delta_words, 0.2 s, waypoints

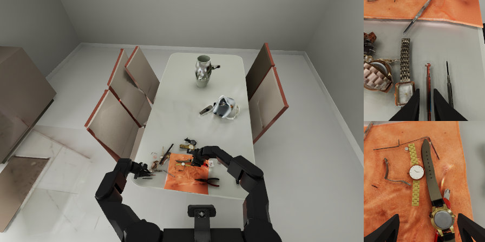R 40 1147 587, -52 85 10, 19 0 98, 65. L -271 1188 509, 73 68 -2, -3 1 -100, 16. Camera 1200, -3 77 64, 100 3 0

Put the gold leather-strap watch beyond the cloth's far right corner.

R right 3 down 4 away 3 tipaway 0 close 6 L left 1 up 4 tipaway 0 open 1
